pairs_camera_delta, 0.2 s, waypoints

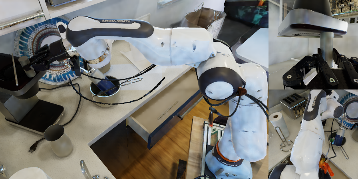R -404 -94 688, -92 38 6, 24 71 -67, 32. Camera 824, 0 -69 -72

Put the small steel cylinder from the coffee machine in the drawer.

position x=+1 y=-5 z=-4 grip=-32
